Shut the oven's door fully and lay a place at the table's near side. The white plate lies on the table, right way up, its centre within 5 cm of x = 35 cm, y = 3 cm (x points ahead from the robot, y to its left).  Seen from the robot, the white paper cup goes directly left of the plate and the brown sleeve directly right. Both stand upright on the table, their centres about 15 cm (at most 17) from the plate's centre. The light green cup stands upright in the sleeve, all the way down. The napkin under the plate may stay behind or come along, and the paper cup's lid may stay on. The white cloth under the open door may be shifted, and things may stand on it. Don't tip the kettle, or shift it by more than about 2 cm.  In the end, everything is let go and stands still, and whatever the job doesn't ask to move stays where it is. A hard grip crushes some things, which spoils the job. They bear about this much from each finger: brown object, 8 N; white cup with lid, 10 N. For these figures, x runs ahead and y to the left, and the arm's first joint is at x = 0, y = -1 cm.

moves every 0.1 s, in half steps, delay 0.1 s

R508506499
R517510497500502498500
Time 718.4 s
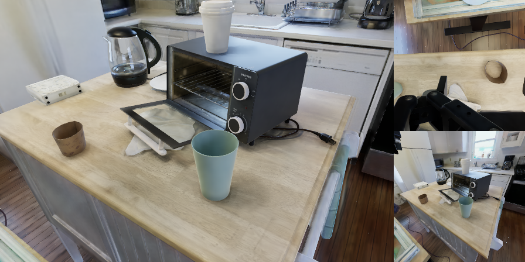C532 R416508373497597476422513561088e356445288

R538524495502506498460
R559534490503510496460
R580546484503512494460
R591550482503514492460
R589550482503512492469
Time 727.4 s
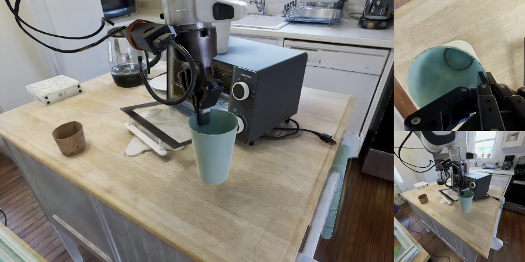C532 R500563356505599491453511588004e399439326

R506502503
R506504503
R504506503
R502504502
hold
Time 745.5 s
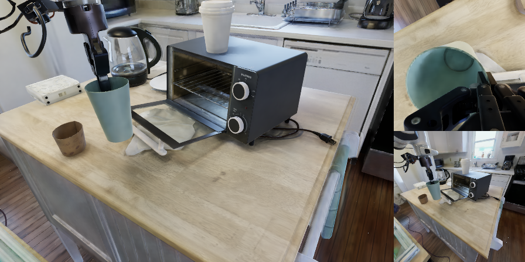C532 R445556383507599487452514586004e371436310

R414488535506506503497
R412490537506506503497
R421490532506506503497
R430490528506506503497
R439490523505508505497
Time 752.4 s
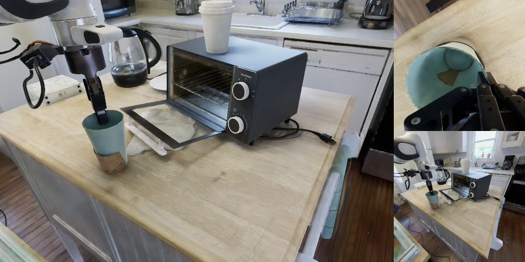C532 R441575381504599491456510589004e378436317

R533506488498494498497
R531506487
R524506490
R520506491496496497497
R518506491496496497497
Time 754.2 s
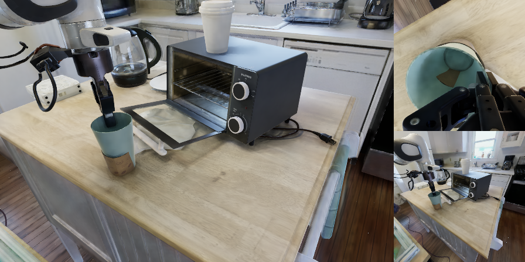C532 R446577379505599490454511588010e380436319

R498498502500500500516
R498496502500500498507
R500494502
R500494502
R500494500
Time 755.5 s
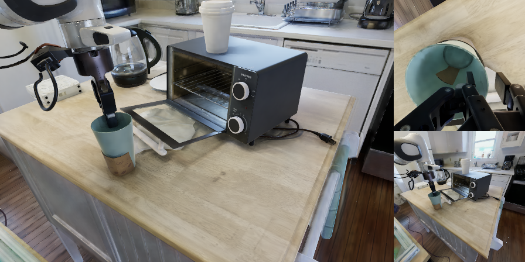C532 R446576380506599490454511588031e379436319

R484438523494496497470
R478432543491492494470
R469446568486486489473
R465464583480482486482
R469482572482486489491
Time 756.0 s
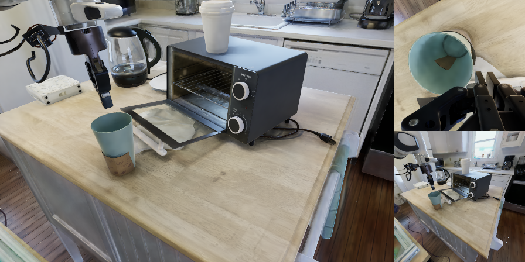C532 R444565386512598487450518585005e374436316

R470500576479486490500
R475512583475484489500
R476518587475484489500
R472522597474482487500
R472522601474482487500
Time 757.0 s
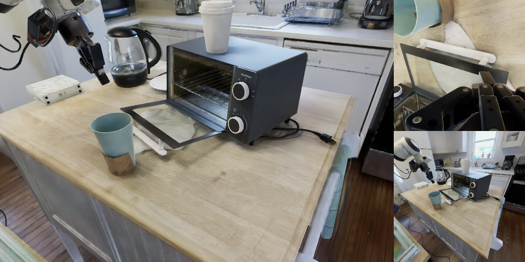C532 R436564414542586470441551563000e385438338

R491568584472482485500
R496566568476486487500
R499582559476486487500
R506588548476488487500
R511588541476488487500
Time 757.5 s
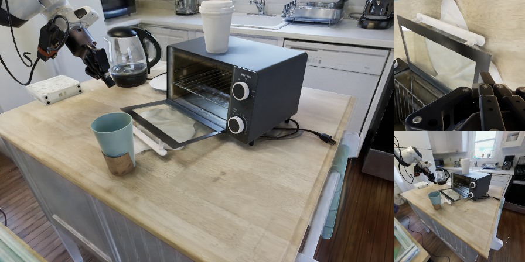C532 R436572426555576465441564549000e393445355

R506574532481492492500
R506566525483494493500
R507556520485494493500
R505550515487494494500
R504546513487496494500
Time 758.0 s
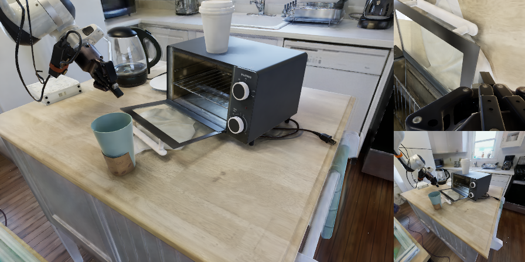C532 R439582431561570463442571540000e397453366

R500542510489496494500
R499538508489496496500
R499538508489496496500
R499536506489498496500
R499538506489498496500
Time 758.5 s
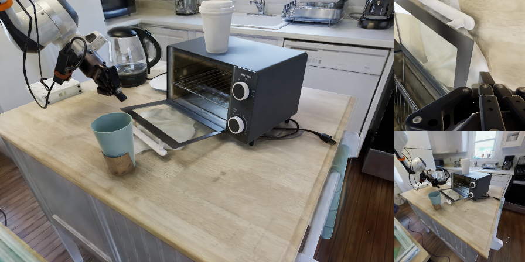C532 R440586433564567463443574536000e398457370

R497534504491498496500
R496530501491498496500
R494524501492500499500
R494520499492500499500
R494518499492500499500
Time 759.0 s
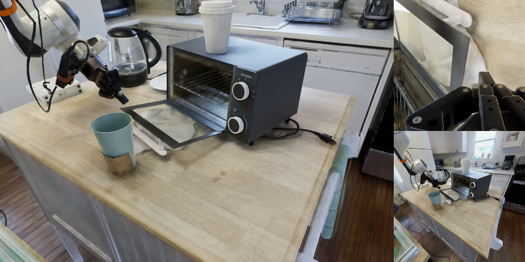C532 R441588433565566463444575535000e399459373

R492518499492500499500
R492518499494500499500
R494514499
R496508499
hold
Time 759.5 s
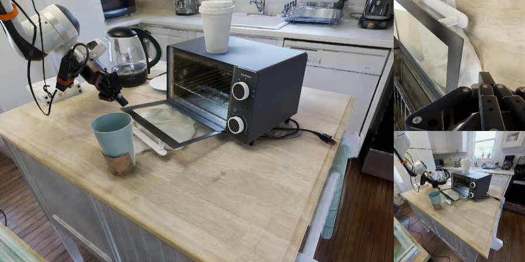C532 R440590433566564461445577532000e398461375

hold
R498496498
R499498496
R497498495
R497498495
R497498495
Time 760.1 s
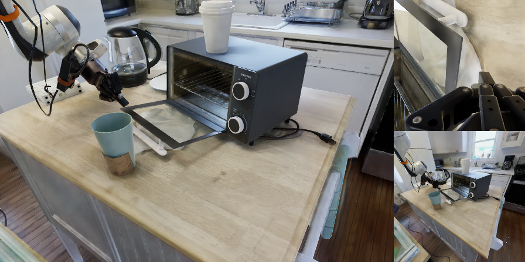C532 R440590434566564461445577532000e398462375

R499498496
R498498498
R500496498
R500496498
R500496498
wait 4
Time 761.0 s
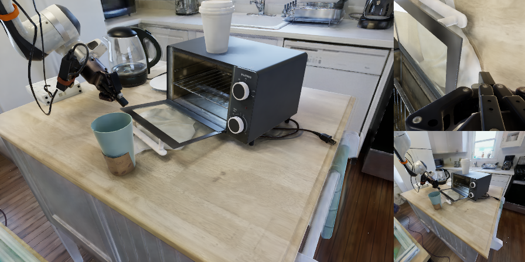C532 R440590434566564461445577533000e398461375

hold
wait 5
R505508495
R508514487
R519526473
R528536460
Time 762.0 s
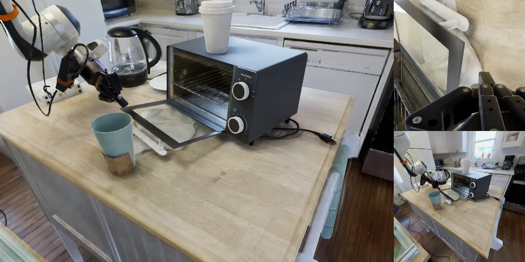C532 R440591432566564460445577532000e398461375

R536532458
R540524459
R538490472505496497500
R531460483507494495500
R528426503507492495500
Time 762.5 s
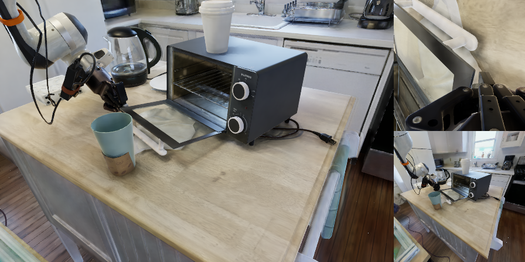C532 R445595423563565458443576532000e400460372

R531398510505488495500
R541382518503482494500
R551374523501476496500
R561380532501468496500
R569388535501462494500
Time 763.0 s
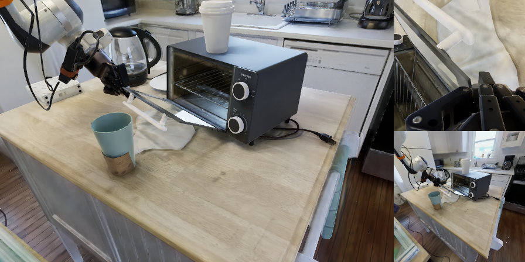C532 R450580427566566464441575529000e397452364

R578402543501458494500
R585414548501454494500
R580432549501458494500
R571450545501466494500
R558464539501472494500
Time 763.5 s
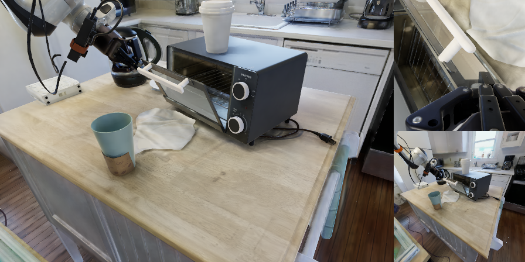C532 R462564434573566481436575514000e396446355

R546478539501478496500
R538484537503482496500
R534486537503484496500
R534488537503488494500
R532488536503490494500
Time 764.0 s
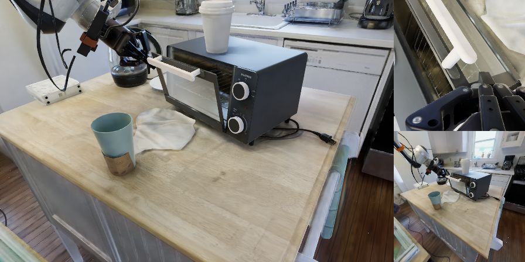C532 R468561437574566488435575508000e396445353

R528492534503490496500
R528494536503490496500
R530496536503492496500
R528498536503492496500
R526500535503492496500
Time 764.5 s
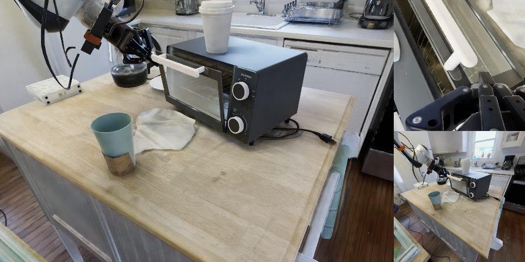C532 R470560438575565490435576507000e397445352

R523502533503492496500
R521504532501494496500
R519506530501494496500
R517506530501494496500
R517506530501494496500
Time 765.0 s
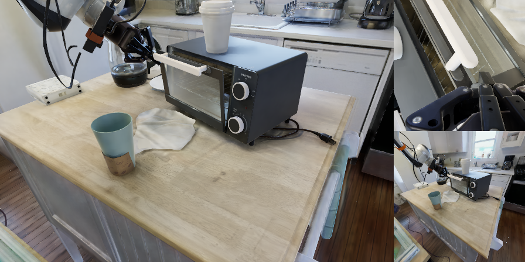C532 R471559439575565490435576506000e397445352

R517506530503494496500
R514508525
R509508518
R506506513
R506502511
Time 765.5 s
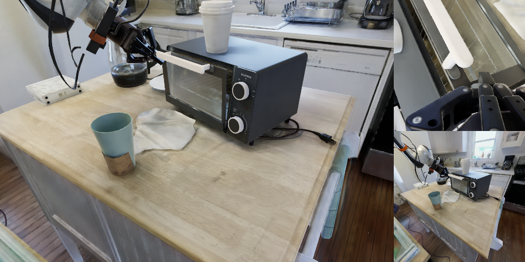C532 R472560441576564492436577504000e398446354

R506500511
R506500511
R497500514
R487500516
R469504523502496500500
R450508531502492498500
R431516544502482498522
R418524548502476498522
R419534552502466498519
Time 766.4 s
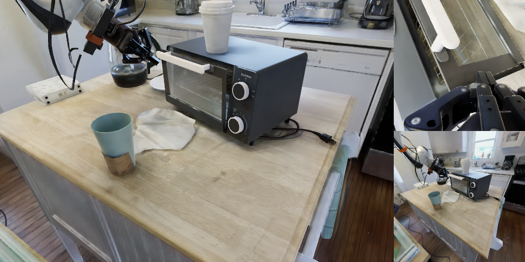C532 R467561447576564497436577500008e398447355

R426542551503460496510
R448532529502472498500
R450536529502470498500
R446536539502464498500
R454528528504472499500
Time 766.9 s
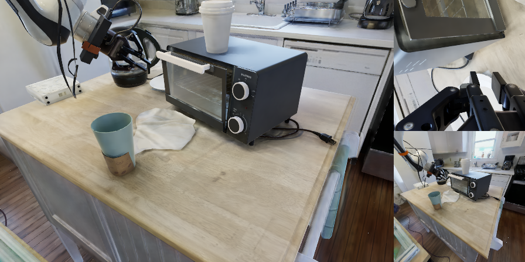C532 R457568458576563516439577485022e398449359

R450534531502468500500
R446536539502462498500
R454526528502472500500
R457534533504472501500
R458538543504468501500
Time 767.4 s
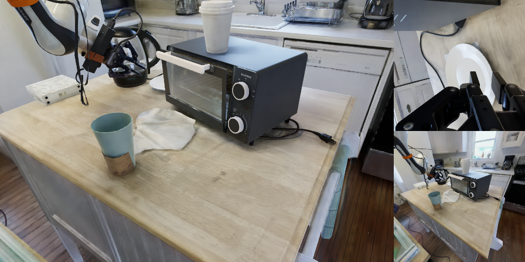C532 R450574466571562533445578471022e400451362

R467530535504476501500
R480538533504482501500
R488540532504486501500
R492540535504488503500
R497538530504492503500
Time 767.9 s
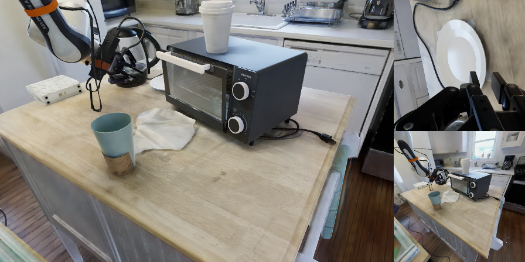C532 R447581472565561544451579463022e402455366

R500532524504496503500
R500526520
R497520516
R497514514504498503500
R494508509
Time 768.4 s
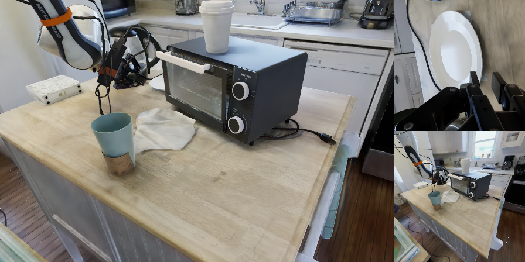C532 R448587476564562546452579461022e405460371

R497508508
R497508506
R497508506
R495506503
R491502503503502505500
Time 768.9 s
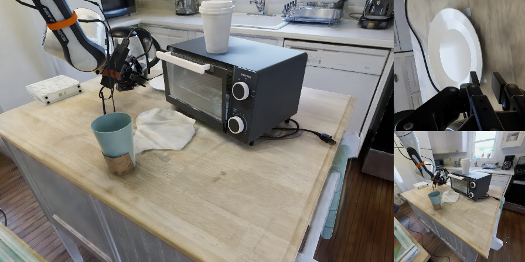C532 R450589478563561547453579460022e406462372

R490500500503502505500
R490496500
R490496498
R490496498
R492496497
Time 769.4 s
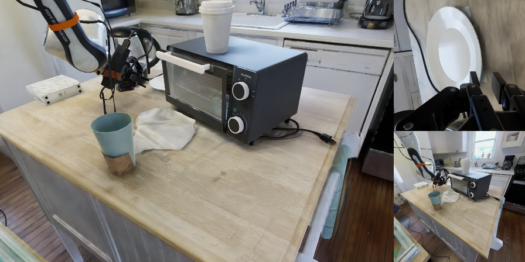C532 R449590478563562547452579461022e407463373

R494496497
R494496497
R496494497
R497494495
R499494496
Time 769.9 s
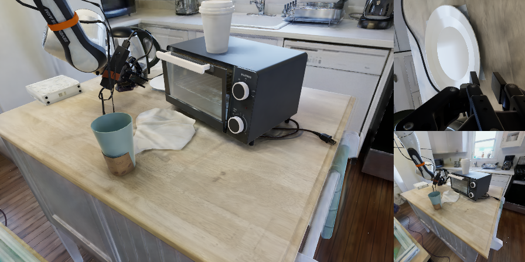C532 R449590478562562547451578462022e407463373

R499494496
R501496494
R499496494
R499498494
R499500496
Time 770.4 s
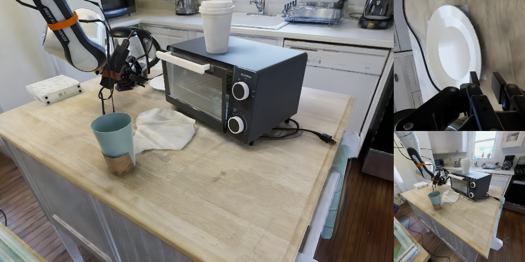C532 R449590478563562548451579462022e406462373

hold
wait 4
R506506503
R509512506
R522526512
R531542520
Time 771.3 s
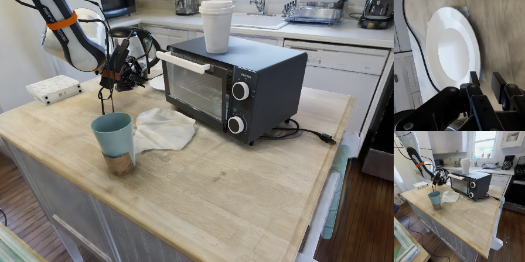C532 R449590478563562547451579462022e406462373

R539550530
R543554540
R542546546
R540536548
R533528543502494500500
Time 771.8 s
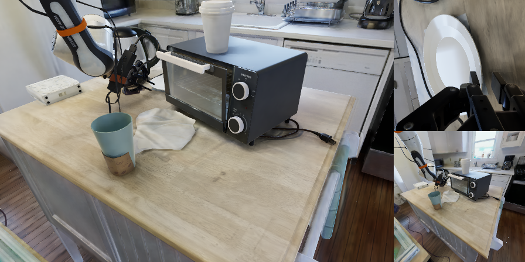C532 R455594479564562545450579463022e409467375

R528522538500492500500
R519520528500492500500
R514518523498492500500
R511518518498492500478
R509518516498492500478
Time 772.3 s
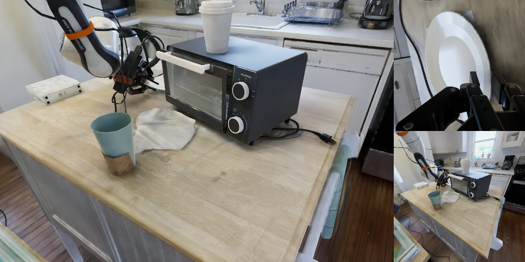C532 R458595483564562546450579464021e410470377

R511516516498494500481
R511514516498494498491
R512514514498494500494
R506514509498496500494
R499514506500498502495
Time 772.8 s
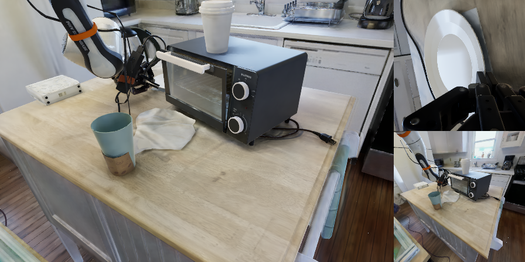C532 R459596484564561547452579463006e411471378

R496512501
R492512499
R492510499
R492510499
R492504497
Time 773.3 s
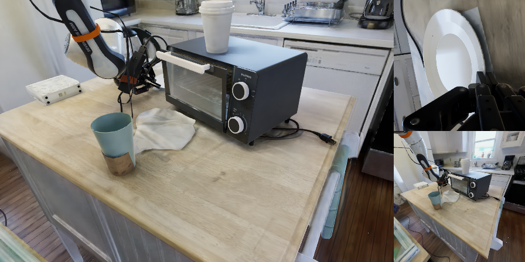C532 R460596485563561548452579462006e412472378

R491498496
R487476494503500496495
R483456491507500493495
R475430483513500484495
R470408476521502475495
R471404470521504473495
R471410468518504477496
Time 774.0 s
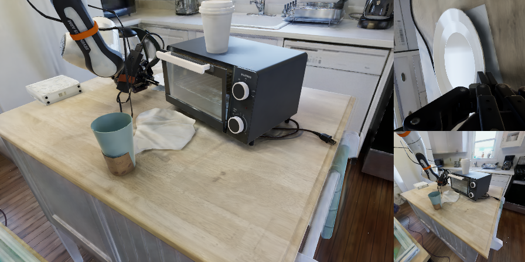C532 R458593485566556551457583465005e411470377

R479424472515504482496
R490432476513504486496
R497440481510504488497
R501444484510504490497
R501446486510504490497
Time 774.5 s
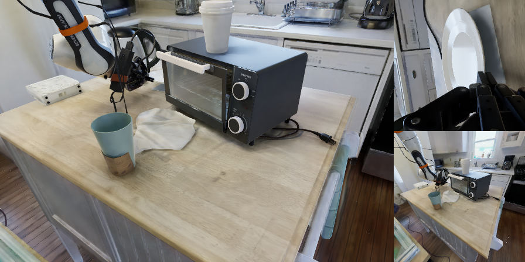C532 R455589483568551553461586468004e408466375

R501448486510504490497
R498452487508504491497
R497462491505502495497
R499476494
R503490494
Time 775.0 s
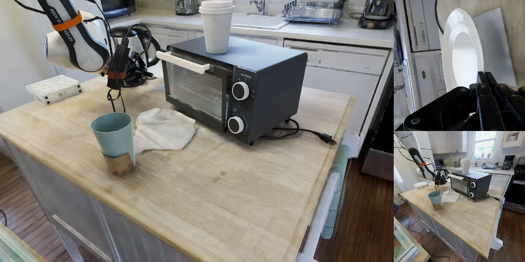C532 R455583482571546554464589472004e406463373

R505502497
R504508501
R502508502
R499508506
R499508506
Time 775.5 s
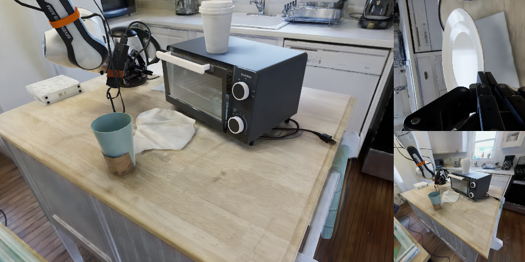C532 R455581481571545554464589472004e405461372

R499508506
R501508506
R501508504
R501506506
R501504506
R501502506
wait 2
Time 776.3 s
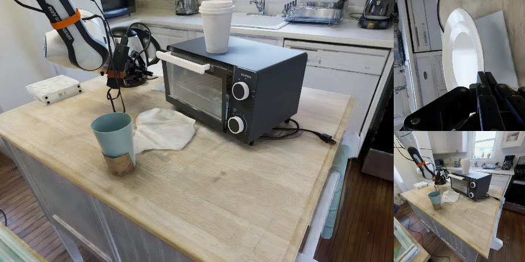C532 R455582482571545554464589472004e405462373

hold
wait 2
R493500493500504500497
R488498488500506500497
R470496474500514498497
R456496462499522496497
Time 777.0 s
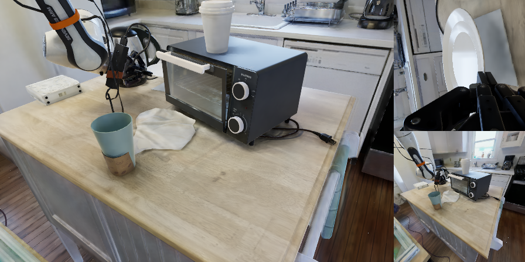C532 R454582482572546552462589474004e404462373

R437494446499528494497
R426488436497534493497
R438484438497528493497
R441478434497528493497
R444472429499532494497
